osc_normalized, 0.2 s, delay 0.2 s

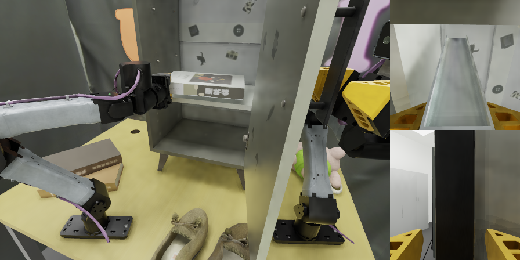R -167 -151 498, -21 89 40, 97 22 1, 49. L 258 111 376, 96 -26 -2, 2 2 100, 36. Camera -407 3 561, 89 2 -46, 3 -100 0

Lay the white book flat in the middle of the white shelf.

[0.000, 0.000, 0.000, 0.000, 0.000, 0.000, -0.07, 0.000, -0.004, -0.093, 0.055, 0.026, 0.000, 1.00]
